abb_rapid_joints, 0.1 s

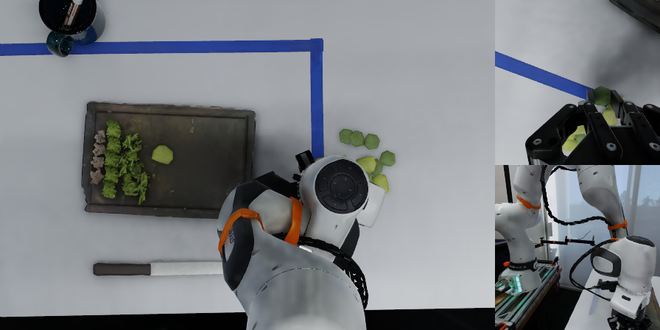R joints -5 30 -11 -137 20 167 42, 460 -158 42, 2 -1 -100, 97 25 2, 30. Camera 450 -32 1117, 7 -1 -100, -15 -99 0
MoveAbsJ [-4.7,30.1,-10.9,-137.0,19.8,167.3,41.8], vmax, fine, tool0;
g_MoveTo 29.8;

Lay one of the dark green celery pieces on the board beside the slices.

MoveAbsJ [0.2,25.8,-11.3,-141.3,16.4,166.4,40.3], vmax, fine, tool0;
g_MoveTo 0.0;
